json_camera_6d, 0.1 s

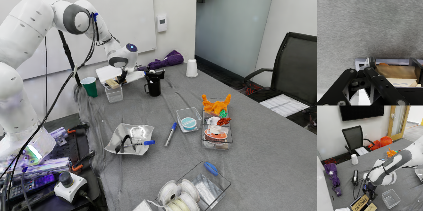R -241 -166 1346, -25 48 84, -81 38 -45, 52. Camera 635, -7 -82 -57
{"arm": {"position": [-0.241, -0.166, 1.346], "rotation": [0.538, 0.789, -0.296, -0.806, 0.379, -0.454], "gripper": 0.052}}

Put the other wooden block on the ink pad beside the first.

{"arm": {"position": [-0.242, -0.167, 1.345], "rotation": [0.538, 0.790, -0.296, -0.806, 0.378, -0.457], "gripper": 0.013}}
